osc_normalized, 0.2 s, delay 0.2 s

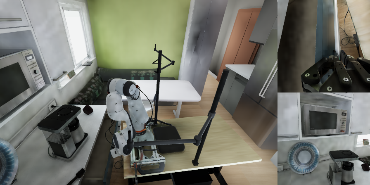R 205 74 -75, 30 -63 -72, -88 9 -46, 15. Camera 79 891 976, -8 -86 -50, -100 9 0

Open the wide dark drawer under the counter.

[0.059, -0.003, -0.004, 0.006, 0.005, 0.003, 0.21]
